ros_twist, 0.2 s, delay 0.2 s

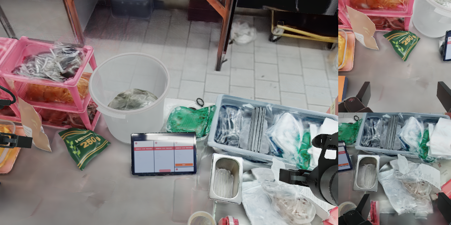R 370 -366 438, 51 0 -86, 2 -100 1, 88. L 372 368 413, 46 -1 -89, 3 -100 2, 88. Camera 16 -93 1121, 58 8 -81, 14 -99 0

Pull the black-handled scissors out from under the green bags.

right_twist: {linear: {x: 0.050, y: 0.021, z: -0.025}, angular: {x: 0.00, y: 0.02, z: 0.08}}
right_gripper: {position: 0.088}
left_twist: {linear: {x: 0.000, y: 0.000, z: 0.000}, angular: {x: 0.00, y: 0.00, z: 0.00}}
left_gripper: {position: 0.088}
